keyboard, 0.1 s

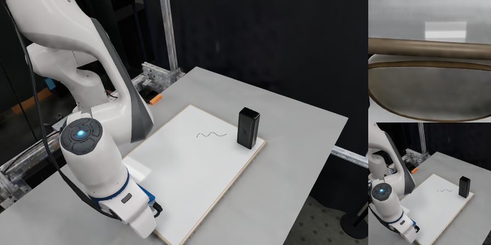R -195 560 284, 0 100 0, 75 0 -66, 55. Camera 582, -7 68 73, 100 10 0

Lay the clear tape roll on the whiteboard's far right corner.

> d2 r10 s1 x5
